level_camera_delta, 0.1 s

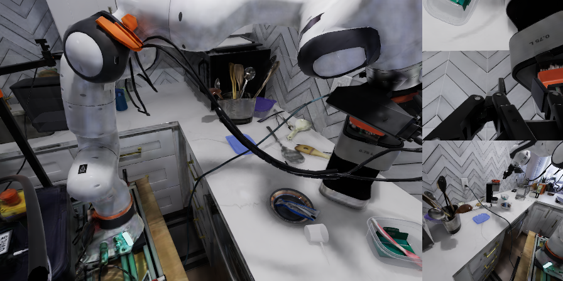R 410 250 391, 54 82 19, -33 0 94, 36. Camera 572, -1 57 82, 100 2 0

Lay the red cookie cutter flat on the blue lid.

R525485552487470507501
